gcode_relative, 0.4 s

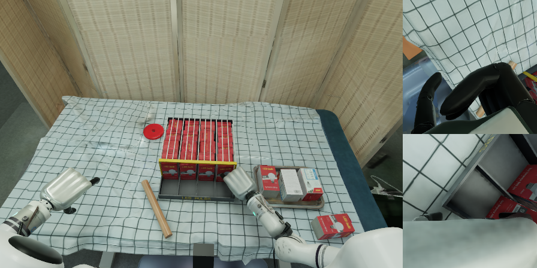R 391 -114 34, 22 18 -96, 75 60 28, 83, tips -15 77 134, -25 150 140, -30 84 91, -39 83 66, -55 82 58. L 281 357 168, 21 -7 -98, 84 -49 22, 86, tips 2 73 139, 14 149 148, 20 81 84, 34 84 73, 49 86 63. Camera -44 12 827, 66 -1 -75, 1 -100 2

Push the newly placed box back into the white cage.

T1 G91 G1 X-29.4 Y-17.7 Z15.3 A1.7 B0.8 C-4.6 S89.7
T2 G91 G1 X0.0 Y0.0 Z0.0 A0.0 B0.0 C0.0 S89.4
